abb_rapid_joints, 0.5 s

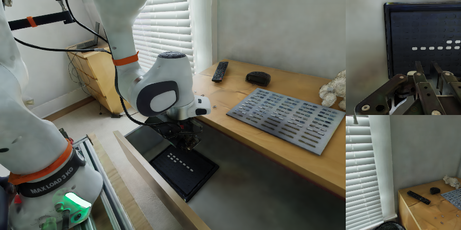R joints -11 22 -1 -159 -10 181 -6, 350 -56 -70, 0 0 -100, -7 100 0, 18. Camera 121 -403 407, 40 69 -60, 79 -60 -16
MoveAbsJ [-11.0,21.8,-0.5,-159.0,-10.3,180.8,-6.2], vmax, fine, tool0;
g_MoveTo 17.7;

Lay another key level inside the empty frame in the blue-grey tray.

MoveAbsJ [-5.9,39.3,-4.0,-151.1,-9.9,191.6,-5.8], vmax, fine, tool0;
g_MoveTo 17.9;
